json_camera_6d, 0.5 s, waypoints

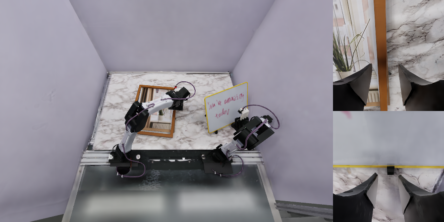R 496 97 1005, -32 -23 92, 91 -34 23, 39. L 68 -24 1030, 8 -1 100, 99 9 -8, 50. Camera 959, 1 -49 -87
{"right": {"position": [0.496, 0.097, 1.005], "rotation": [-0.264, -0.912, -0.314, 0.911, -0.342, 0.228], "gripper": 0.039}, "left": {"position": [0.068, -0.024, 1.030], "rotation": [0.092, -0.996, -0.017, 0.992, 0.093, -0.082], "gripper": 0.050}}

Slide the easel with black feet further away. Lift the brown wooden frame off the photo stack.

{"right": {"position": [0.498, 0.100, 1.017], "rotation": [-0.264, -0.914, -0.308, 0.915, -0.338, 0.219], "gripper": 0.032}, "left": {"position": [0.061, -0.006, 1.056], "rotation": [0.105, -0.995, -0.005, 0.994, 0.105, -0.044], "gripper": 0.038}}
